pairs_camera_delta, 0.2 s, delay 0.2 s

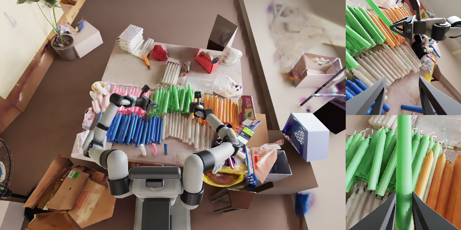R 140 -74 1424, -24 -29 93, 97 -7 23, 22. L -106 -62 1242, 85 13 52, 45 34 -82, 46. Camera 1376, 2 -48 -88

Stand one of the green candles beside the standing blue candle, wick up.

R: position x=-22 y=+41 z=-33 rotation rx=+13.2 ry=-5.1 rz=-11.4 grip=-10 | L: position x=+14 y=-7 z=+0 rotation rx=-3.1 ry=+0.3 rz=+0.5 grip=+1
